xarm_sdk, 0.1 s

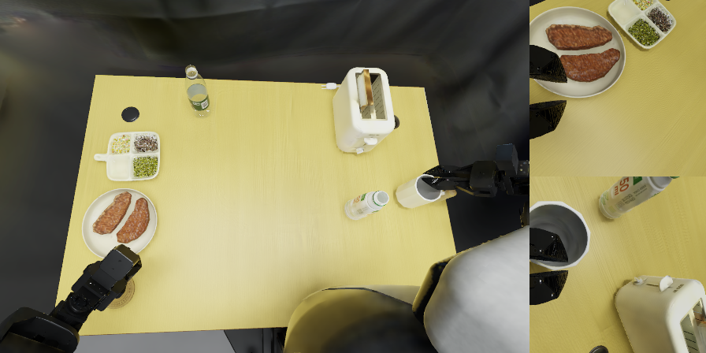R 365 -341 115, 25 58 -77, 91 -41 -1, 10. L 156 490 118, 44 -5 -90, -62 -74 -26, 21. Camera 150 201 866, 28 -7 -96, -2 -100 7
right.set_servo_cartesian([364.8, -340.8, 114.7, -179.5, -39.6, 65.6])
right.set_gripper_position(92)
left.set_servo_cartesian([156.3, 489.8, 118.4, -163.8, -21.2, -45.6])
left.set_gripper_position(198)

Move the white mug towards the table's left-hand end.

right.set_servo_cartesian([394.3, -300.5, 116.5, -179.9, -39.8, 66.2])
right.set_gripper_position(0)
left.set_servo_cartesian([156.3, 489.6, 118.4, -163.8, -21.1, -45.7])
left.set_gripper_position(202)
